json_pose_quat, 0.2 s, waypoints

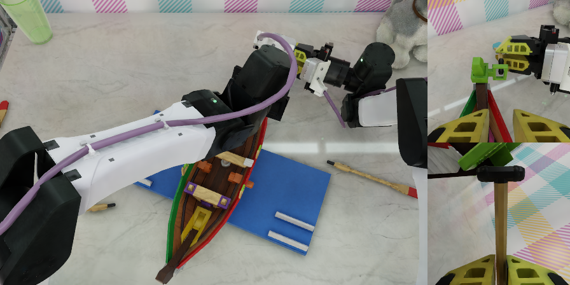R 552 -131 87, 38 92 5, 50 -25 83, 6. L 428 -79 167, 79 -30 -54, -39 -92 -5, 19. Camera 12 2 714, 46 3 -89, 1 -100 -2
{"right": {"position": [0.552, -0.131, 0.087], "rotation": [0.074, -0.327, -0.608, -0.720], "gripper": 0.006}, "left": {"position": [0.428, -0.079, 0.167], "rotation": [0.075, 0.858, -0.184, 0.474], "gripper": 0.019}}

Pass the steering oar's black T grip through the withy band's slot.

{"right": {"position": [0.553, -0.131, 0.095], "rotation": [0.066, -0.326, -0.606, -0.723], "gripper": 0.000}}
